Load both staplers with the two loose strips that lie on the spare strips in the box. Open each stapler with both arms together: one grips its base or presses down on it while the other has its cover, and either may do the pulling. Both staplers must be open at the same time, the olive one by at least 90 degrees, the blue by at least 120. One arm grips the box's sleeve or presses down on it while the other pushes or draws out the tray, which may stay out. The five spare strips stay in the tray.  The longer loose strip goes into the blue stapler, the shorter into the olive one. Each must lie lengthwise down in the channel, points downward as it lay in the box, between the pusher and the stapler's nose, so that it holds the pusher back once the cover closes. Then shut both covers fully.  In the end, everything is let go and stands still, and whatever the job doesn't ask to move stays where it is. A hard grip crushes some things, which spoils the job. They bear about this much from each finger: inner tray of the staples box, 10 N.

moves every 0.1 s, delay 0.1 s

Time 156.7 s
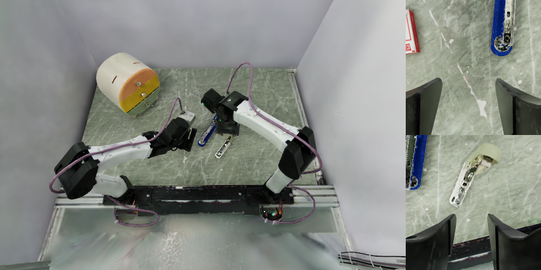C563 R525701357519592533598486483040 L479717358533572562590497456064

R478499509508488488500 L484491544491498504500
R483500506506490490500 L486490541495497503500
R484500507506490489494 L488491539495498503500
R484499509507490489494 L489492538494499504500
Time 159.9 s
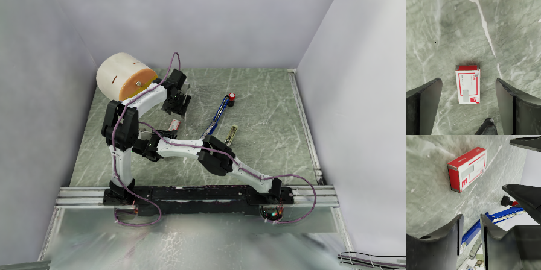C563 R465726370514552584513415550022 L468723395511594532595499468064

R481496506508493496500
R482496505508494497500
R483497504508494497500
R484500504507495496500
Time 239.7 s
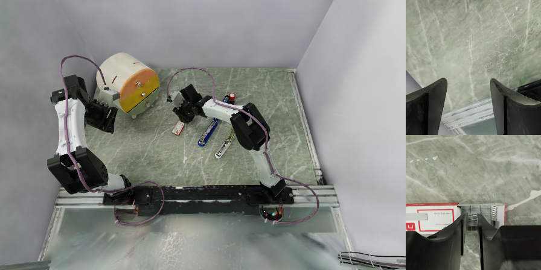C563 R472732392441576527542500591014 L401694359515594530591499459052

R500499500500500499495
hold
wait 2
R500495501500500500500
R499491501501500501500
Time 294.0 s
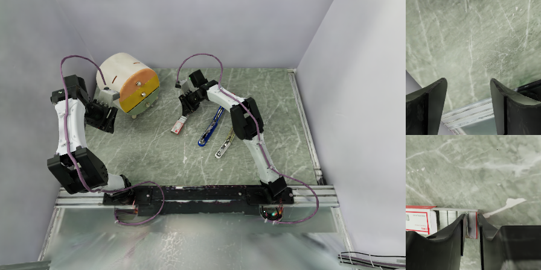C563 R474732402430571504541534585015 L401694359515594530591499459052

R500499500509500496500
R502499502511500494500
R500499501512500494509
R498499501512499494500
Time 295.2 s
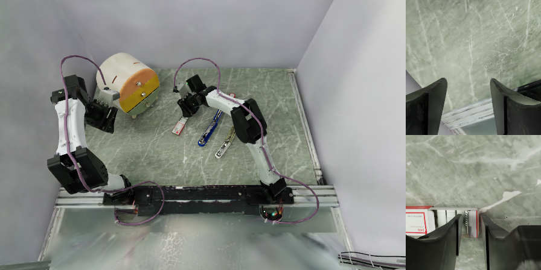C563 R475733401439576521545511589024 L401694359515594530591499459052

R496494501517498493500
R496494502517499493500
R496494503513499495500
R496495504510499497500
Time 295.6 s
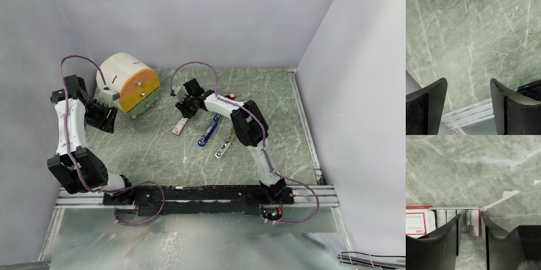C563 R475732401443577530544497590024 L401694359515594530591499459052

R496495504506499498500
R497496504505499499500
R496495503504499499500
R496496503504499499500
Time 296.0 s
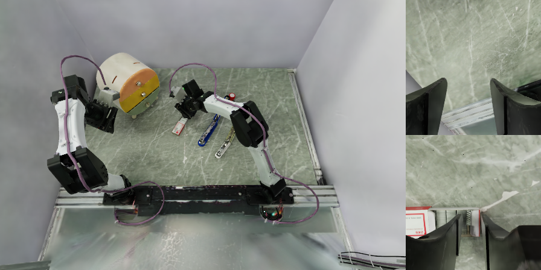C563 R475732401444577531543495590024 L401694359515594530591499459052

R496496503504499499500
R497496503503499500500
R497496502
R498496502
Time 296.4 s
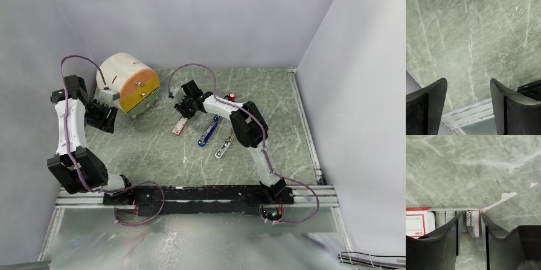C563 R475732401445577533542492590024 L401694359515594530591499459052

R498496502
R498496501
R498497501
R498497501
R498497501
R499497501
R499497501
R499497501
R499497501
R499497501
R499497501
R499497501
R499498501
hold
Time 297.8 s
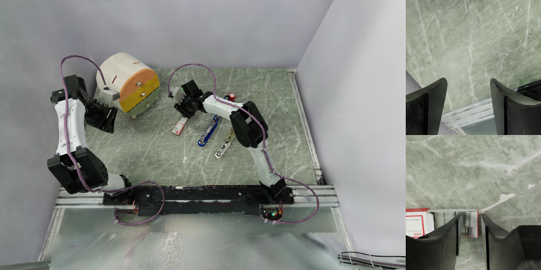C563 R474732401444576533542491590024 L401694359515594530591499459052

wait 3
R500501499
hold
R500502499
R501503499
R501504498499500499500
R501505498
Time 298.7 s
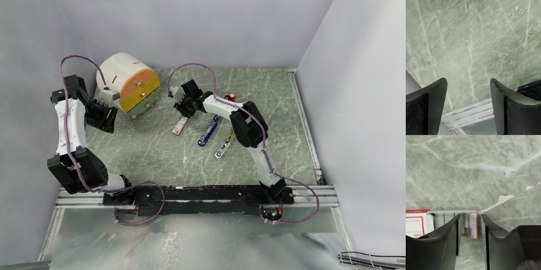C563 R474731402444576534542491590024 L401694359515594530591499459052

R502506498
R502506497
R502507497
R502508497
R502508497
R503509497
R503510496
R503511496498500498500
R503511496498500498500
R504511495497500497500
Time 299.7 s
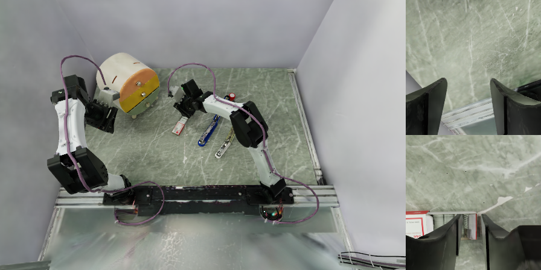C563 R474731402444575534542491590024 L401694359515594530591499459052

R504511495498500497500
R504511495498500497500
R504511495498500497500
R504511495497500498500
R504511495497501498500
R504511495498500498500
R504511496498500498500
R503510496498500498500
R500500500500500500500
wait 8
R500500500500500500495
R500500500500500500495
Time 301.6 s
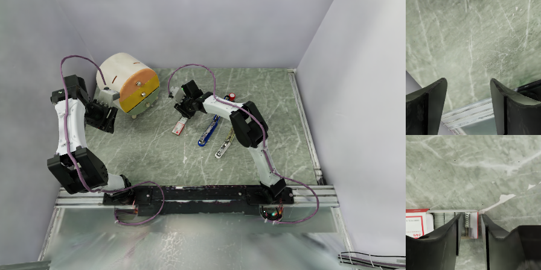C563 R474732401444576534542491590024 L401694359515594530591499459052

R500500500500500500495
hold
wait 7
R500500500500500500495
R500500500500500500495
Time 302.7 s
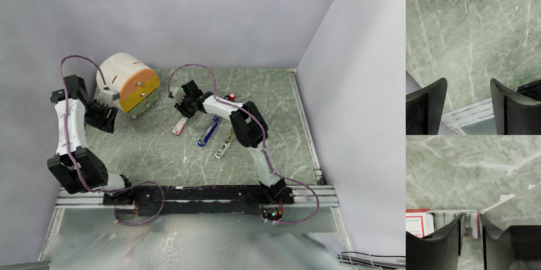C563 R474732401444576534542491590019 L401694359515594530591499459052

R500500500500500500495
hold
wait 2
R500500500500500500495
R500500500500500500508
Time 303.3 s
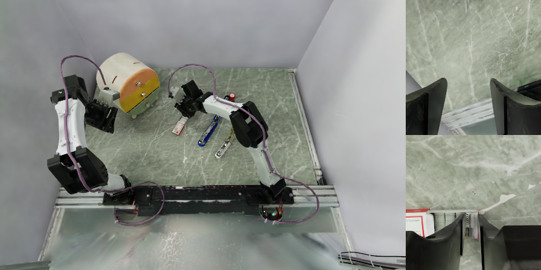C563 R474732401444576534542491590016 L401694359515594530591499459052

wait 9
R500499500
R500498500
R500497500
R500496500
R500495501
R500494501501500501500
R499494501
R500494501
R499494501
R500494501
R500494501
R500495501
R500495501
R500495500
R499495500
R499495501
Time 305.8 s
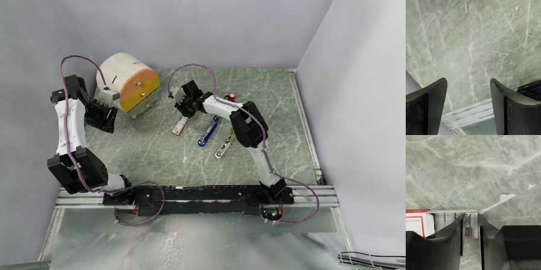C563 R475732401444576534542491590016 L401694359515594530591499459052

R499495502
R499496502
R499496502
R499496501
R499497501
R499497501
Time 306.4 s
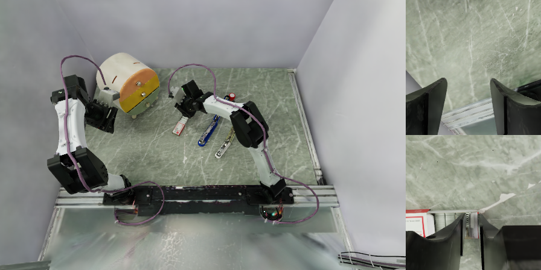C563 R475731401444576534542491590016 L401694359515594530591499459052

R499498501
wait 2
R499500501499500501500
R499500501497500502500
R499499502495500502500
R499499502494500503500
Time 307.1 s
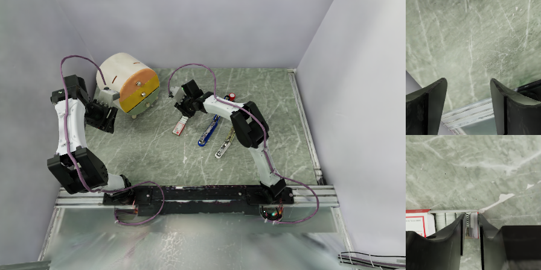C563 R474731401443575533542492590015 L401694359515594530591499459052

R498499501493500503500
R500502502492500503500
R503505502491501503500
R503508502490501502500
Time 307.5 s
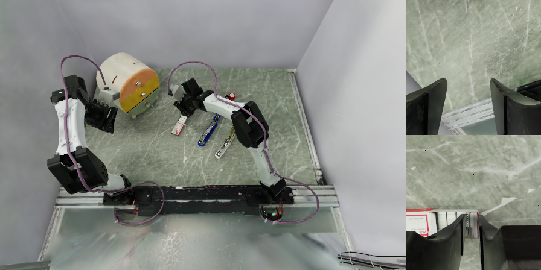C563 R473728401440574531542496591015 L401694359515594530591499459052

R503510501490500502500
R502512500489500502500
R502516499490500501500
R503520498491500499500
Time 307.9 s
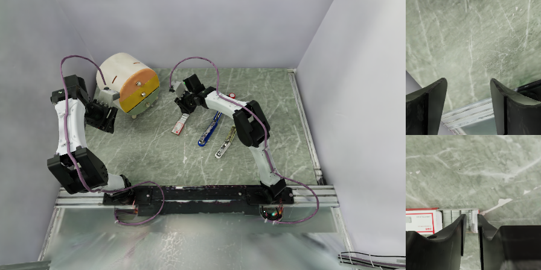C563 R473725402437572528542501591015 L401694359515594530591499459052

R503522498492500498500
R503523498493500498500
R504521499494500498500
R504515499495501498500
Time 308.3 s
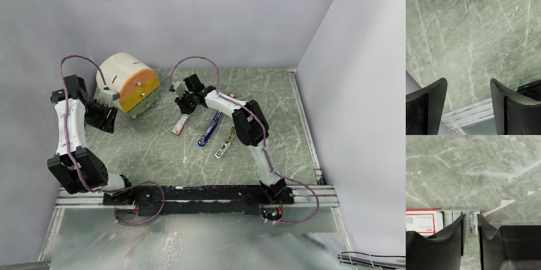C563 R473729401438574524542505591015 L401694359515594530591499459052

R502505500
hold
hold
hold
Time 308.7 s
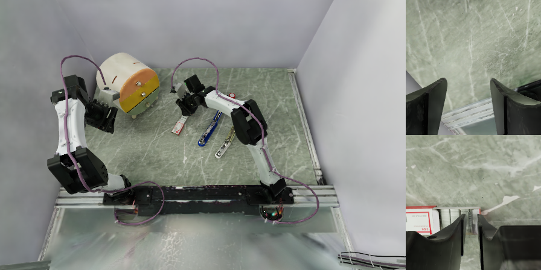C563 R474731401439576523543507590014 L401694359515594530591499459052

hold
R499495501502500500505
R499491501502500501500
R498488502503500501500
R498485502503500502500
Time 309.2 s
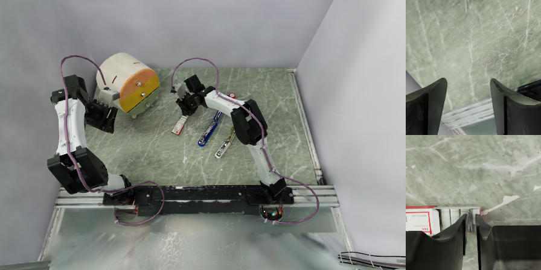C563 R474731401439576523543507590010 L401694359515594530591499459052

R498486502503500502514
R498486502503500502500
R499485502504500501496
R500485501504500501488
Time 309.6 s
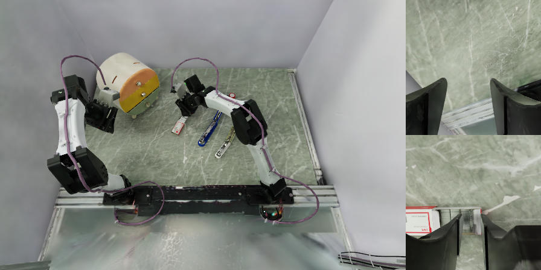C563 R474731401438575523542507590021 L401694359515594530591499459052

R504484500506501501500
R507483499507501500508
R510482498508501500508
R511480498509502500507
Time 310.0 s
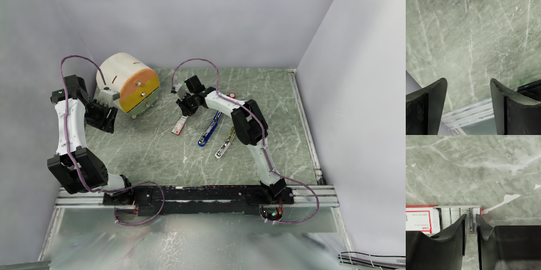C563 R475731401439576523543507590014 L401694359515594530591499459052

R510479499509502500500
R510478501510502500500
R508477502510501500500
R505478503510501501500
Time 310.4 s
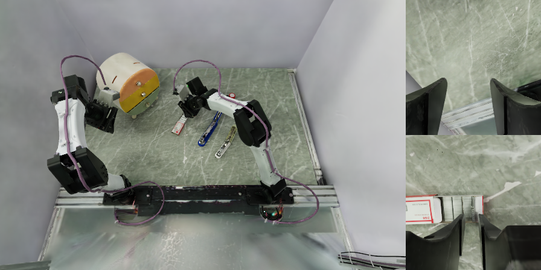C563 R478730399441576525545505589018 L401694359515594530591499459052

R502479504509500501500
R501480505508500502500
R501481504508500502500
R501481504508500502500
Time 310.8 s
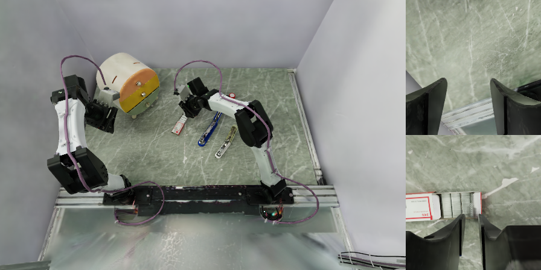C563 R479730399441576528545503589018 L401694359515594530591499459052

R500482504507499502500
R499485505505499501500
R499493503
hold
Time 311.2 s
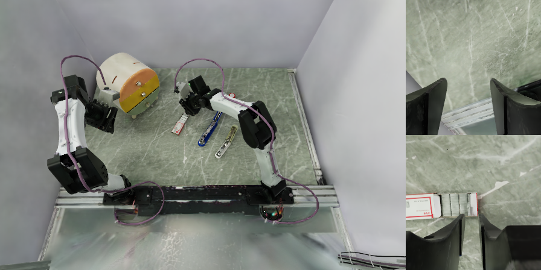C563 R479724400440573532545498589018 L401694359515594530591499459052

R500504499
R500504500
R500504499
R500503499
R500503499
R500503499
R500503499
R500503500
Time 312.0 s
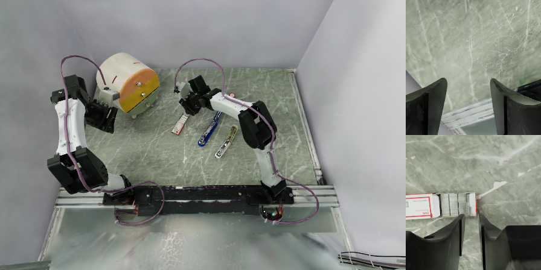C563 R479724400440573532545497589018 L401694359515594530591499459052

R500503500
R500503500
R500505499
R500505499
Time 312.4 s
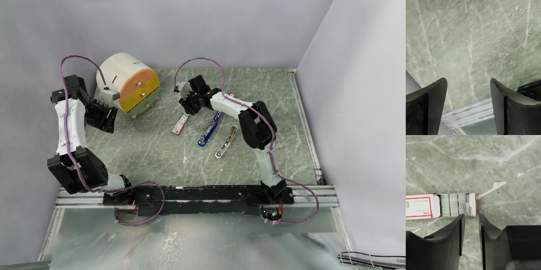C563 R479724400440573532545497589018 L401694359515594530591499459052

R500505499
R500504500
R500503500
hold
hold
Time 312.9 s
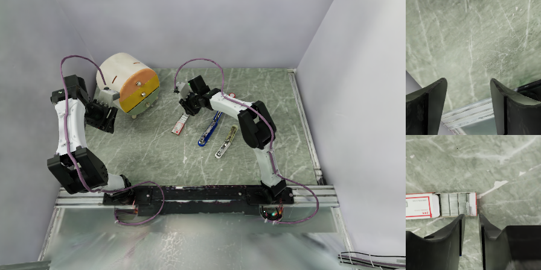C563 R479725400440574532545498589018 L401694359515594530591499459052

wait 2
R498503504499500500495
R498506507499500499495
R498508508498499499500
R500510504497499499500
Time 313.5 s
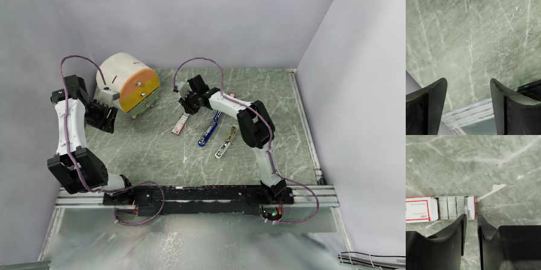C563 R478726402440574532545498589014 L401694359515594530591499459052

R502509503497499498500
R502508504
R502507505498499499500
R502506504
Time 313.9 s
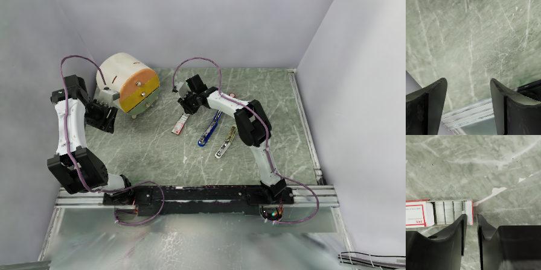C563 R477728403441575530545499590014 L401694359515594530591499459052

R503507501
R502507500
R502505499
R502504499
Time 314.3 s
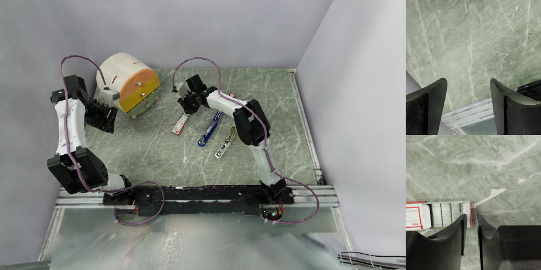C563 R477729403442576529544500590014 L401694359515594530591499459052

R502504499
R502504499
R502504499
R502504499
R502504499
R502504500
R502504500
R502504500
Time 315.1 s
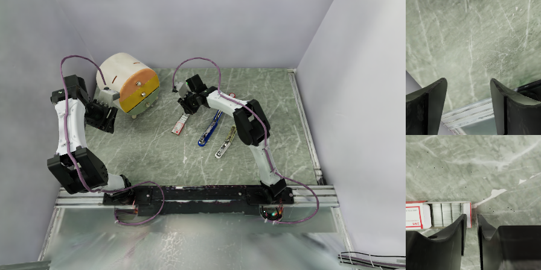C563 R477729403441576529544500590014 L401694359515594530591499459052

R502504499
R501503499
R500502499
hold
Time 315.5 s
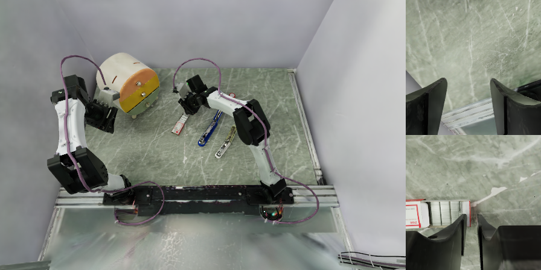C563 R478730403442576528544500590014 L401694359515594530591499459052

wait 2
R500500500
R500501500
R500502499
R500502499
R500502499
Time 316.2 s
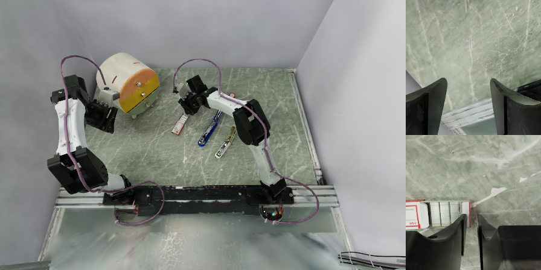C563 R478731403441576528544500590014 L401694359515594530591499459052

R499502499
R499503499
R499503498
R499504498
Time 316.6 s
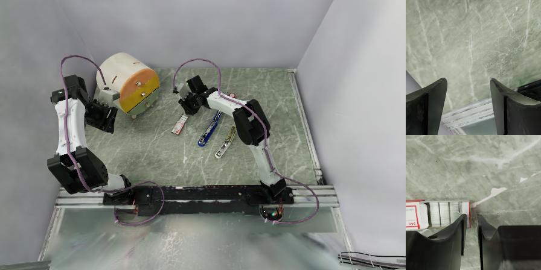C563 R478731403441576529544500590014 L401694359515594530591499459052

R499504498
R499504498
R499504497
R499504497
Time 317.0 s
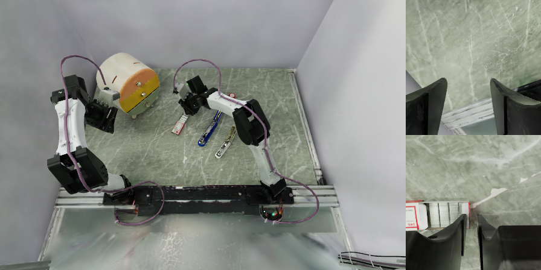C563 R478731404441575529544500590014 L401694359515594530591499459052

R500504497
R500504496
R500504496
R500500500500500500500
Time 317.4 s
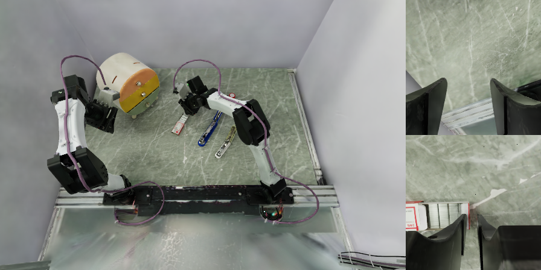C563 R477731404441575529544499590014 L401694359515594530591499459052

R500500500
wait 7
R500500500500500500508
R500500500500500500508
R500500500500500500507
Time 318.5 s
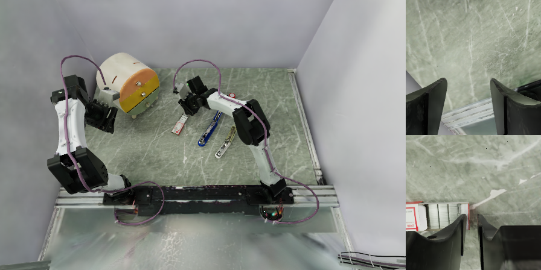C563 R477731404440575530544499590020 L401694359515594530591499459052

hold
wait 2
R500500500500500500507
R500500500500500500507
R500500500500500500505
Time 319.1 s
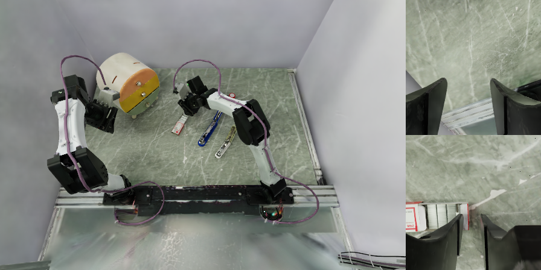C563 R477731404440575529544499590025 L401694359515594530591499459052

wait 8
R500492500501500501500
R499485501502500502500
R499479502503500502500
R498474502504500503500
R498474502504500503500
R498474502504500503500
R498475502504500503500
R498474502504500503500
R498475502504500503500
R498478503504500503500
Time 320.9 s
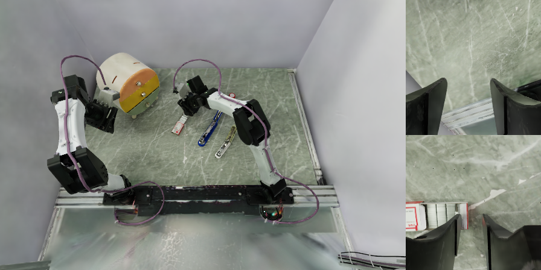C563 R477728404440574530544499590027 L401694359515594530591499459052

R499486498502500502491
R500497493500500500491
R501506489499500499493
R502510488
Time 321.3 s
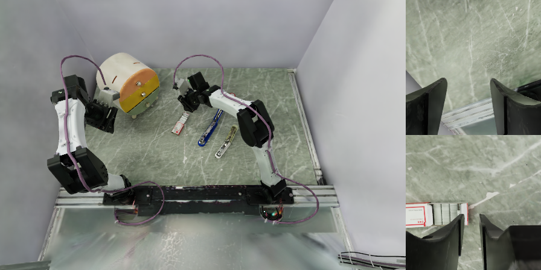C563 R478723404438572532544497590019 L401694359515594530591499459052

R500509488498500498500
R497505490
R495503491
R496504492
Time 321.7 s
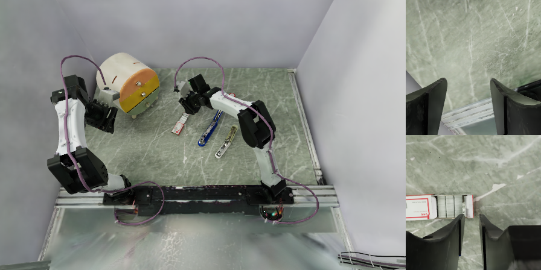C563 R479724400439573531543498590019 L401694359515594530591499459052

R497504495
R496504499
R497505499
R497505499
R497505499
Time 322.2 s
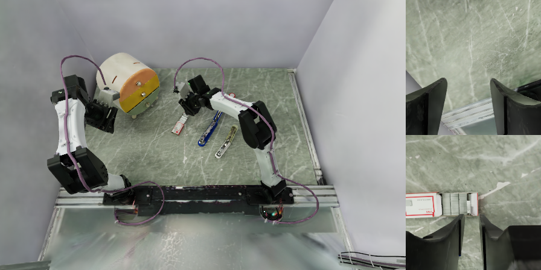C563 R479724399439573530543498590019 L401694359515594530591499459052

R496504500
R496502501
R497502501
R499503501
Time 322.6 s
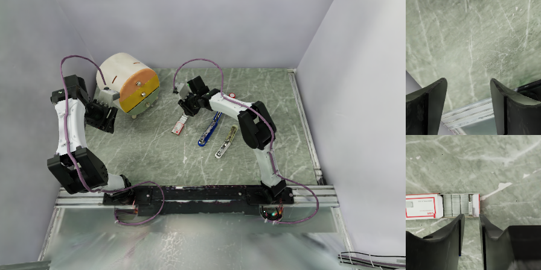C563 R478724399439573531544498590019 L401694359515594530591499459052

R500503501
R501504500
R501504500
R501504500
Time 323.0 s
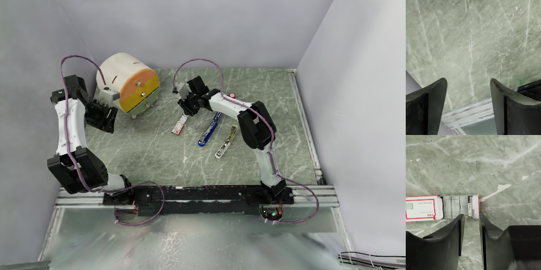C563 R477724399439573532544497590019 L401694359515594530591499459052

R501504500
R501504500
R501504500
R501504500
R501504500
R501504500
R501503500
R501503500
R501503500
R501503500
R501503500
R511493498 L513500506503500499493
R521482497 L527499512505500499493
R524478495 L531499514506500499495
R533468493 L536500517507499499493
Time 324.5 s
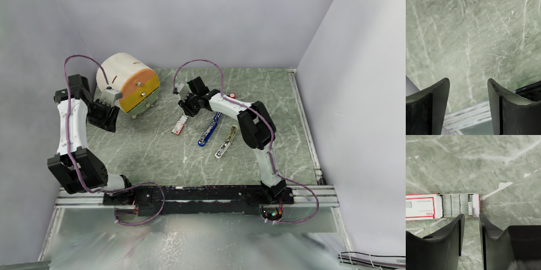C563 R480726398441575530544499590019 L407695361517594530590498456045

R538456494502499502500 L534501519508496499493
R540450493503499503500 L536504522509495499494
R544454492503498503500 L539505524510496498492
R545462490502498502500 L538504526512495498493
